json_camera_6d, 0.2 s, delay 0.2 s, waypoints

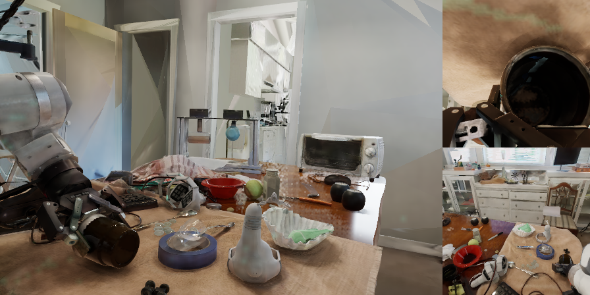R -192 163 494, 67 71 -22, 39 -8 92, 84. Camera 262, 4 -99 -10
{"arm": {"position": [-0.192, 0.163, 0.494], "rotation": [-0.633, 0.702, 0.326, 0.387, -0.078, 0.919], "gripper": 0.084}}

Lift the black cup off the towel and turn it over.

{"arm": {"position": [-0.192, 0.160, 0.493], "rotation": [-0.635, 0.701, 0.325, 0.383, -0.080, 0.920], "gripper": 0.084}}
